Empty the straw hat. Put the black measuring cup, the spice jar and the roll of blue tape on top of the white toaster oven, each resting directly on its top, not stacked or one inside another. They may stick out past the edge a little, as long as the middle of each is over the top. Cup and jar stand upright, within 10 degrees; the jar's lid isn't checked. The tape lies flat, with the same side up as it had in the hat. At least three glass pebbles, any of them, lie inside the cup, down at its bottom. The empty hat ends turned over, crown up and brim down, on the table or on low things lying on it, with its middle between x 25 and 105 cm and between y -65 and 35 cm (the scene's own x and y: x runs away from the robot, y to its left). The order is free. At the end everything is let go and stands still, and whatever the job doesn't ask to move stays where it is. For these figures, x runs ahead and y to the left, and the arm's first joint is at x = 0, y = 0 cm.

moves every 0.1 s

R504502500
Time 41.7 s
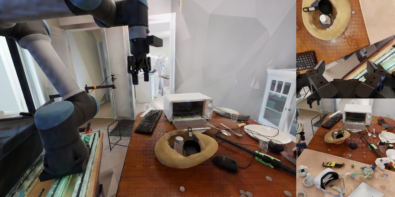C516 R495517373499600500456500410085

R514510500
R530522501
R548537503
R563555506
R574573510
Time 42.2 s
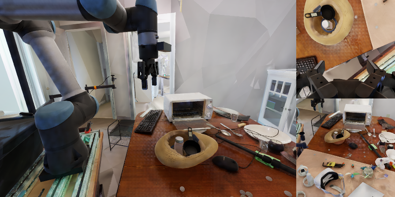C516 R505524373500600500456500410085

R580591514
R580606518
R559587516
R553594519
R546600521
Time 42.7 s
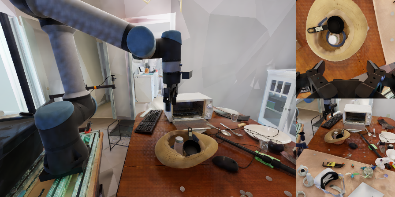C516 R528550377500600500456500410085

R541609524
R535612525
R525607525
R516592522
R508571517500500500500
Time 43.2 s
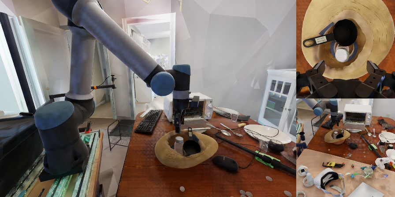C516 R539580384500600500456500410085

R502547512
R499529507
R497517504
R496510502
R496506502
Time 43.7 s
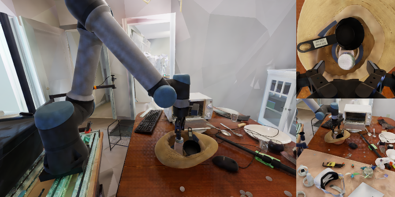C516 R540589386501600500456500410085

R496505501
R496504501
R497503501
R498501501
hold
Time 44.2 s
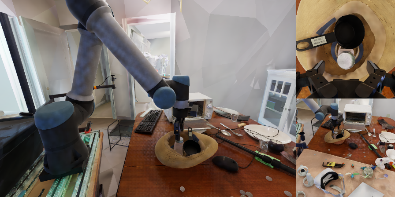C516 R539590386500600500456500410085

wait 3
R501511499
R500535500500498500500
R499546500
R499542500
R499530500
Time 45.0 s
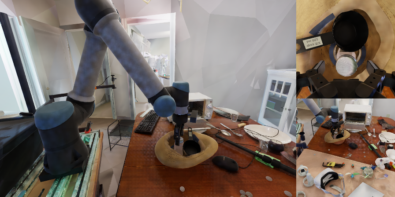C516 R539599387500600500457500410085

R499518500
R500509500
R500504500
R500502500
hold
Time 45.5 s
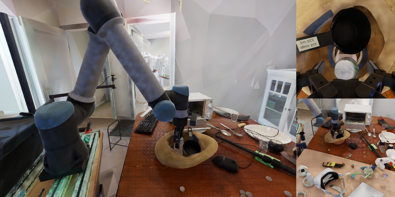C516 R539602387500600500457500410085

hold
hold
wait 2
R500500500500499500460
R500500500500499500460
R500500500500499500460
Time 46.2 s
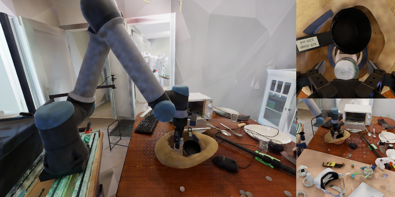C516 R538602387500600500458500409084

R500500500500500500460
R500500500500500500460
R500500500500500500460
R500500500500500500460
R500500500500500500460
